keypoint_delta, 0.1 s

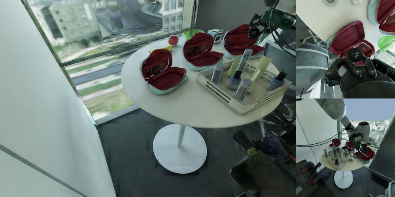R 608 363 881, -11 87 47, -85 -33 42, 54. Camera 500, -5 70 71, 100 8 0

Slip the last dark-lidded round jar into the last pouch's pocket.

R484498511483469548545502503
